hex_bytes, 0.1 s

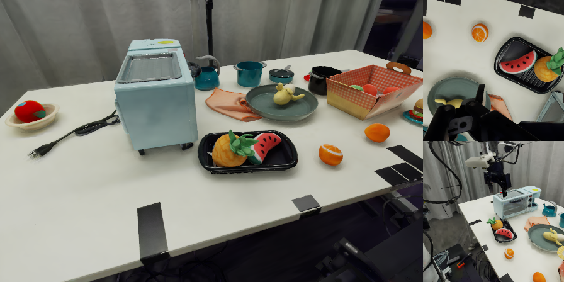R 220 22 371, -5 100 5, -87 -2 -49, 88. Camera 388, -2 62 79, 100 3 0

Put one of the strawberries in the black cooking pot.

7CE74D8278027EC81E000
